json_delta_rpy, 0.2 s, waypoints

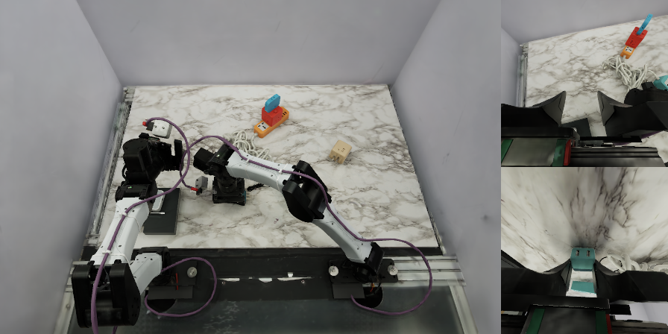R 249 70 16, -1 -2 -100, 100 1 -2, 41. L 339 276 183, 91 -22 -35, -24 -97 0, 68. Camera -168 41 960, 49 -1 -87, -1 -100 0

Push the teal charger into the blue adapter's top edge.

{"right": {"position": {"x": 5.0, "y": 1.8, "z": 1.0}, "rotation": {"roll": 1.0, "pitch": -0.5, "yaw": 0.0}, "grip": 0.00}, "left": {"rotation": {"roll": 0.0, "pitch": 0.0, "yaw": -0.1}}}
